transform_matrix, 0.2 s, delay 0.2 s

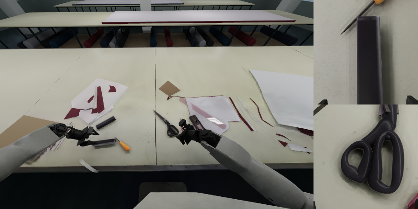R 439 -98 116, 47 45 -76, 70 -72 0, 75. L 406 475 92, 8 -58 -81, -99 -13 0, 60. Base. Head 0 51. Camera 158 60 772, 63 0 -78, 0 -100 0
right matrix: 0.545 0.696 0.468 0.439 0.530 -0.718 0.451 -0.098 0.650 0.003 -0.760 0.116; gripper: 0.075
left matrix: 0.110 -0.991 0.075 0.406 -0.805 -0.133 -0.578 0.475 0.583 0.003 -0.813 0.092; gripper: 0.060
base: 0.000 0.000 0.000
head: 0.000 0.892

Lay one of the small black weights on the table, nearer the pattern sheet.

right matrix: 0.545 0.696 0.468 0.439 0.530 -0.718 0.450 -0.098 0.649 0.003 -0.761 0.115
left matrix: 0.118 -0.991 0.066 0.399 -0.803 -0.135 -0.580 0.474 0.584 0.016 -0.812 0.087; gripper: 0.059
